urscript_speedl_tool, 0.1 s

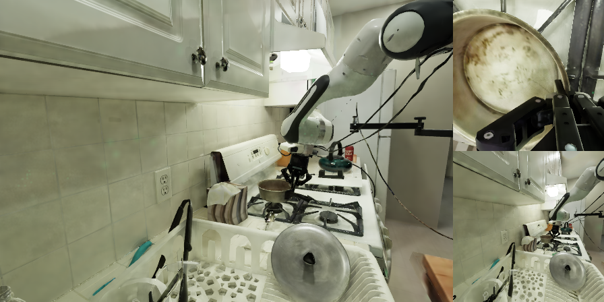R 278 325 903, -14 99 8, 88 17 -45, 4. Camera 401, 0 17 99, 100 2 0

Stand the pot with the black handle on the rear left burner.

speedl(in_tool([0.007, -0.003, 0.029, 0.00, 0.00, 0.00]), a=5)
rq_move(255)
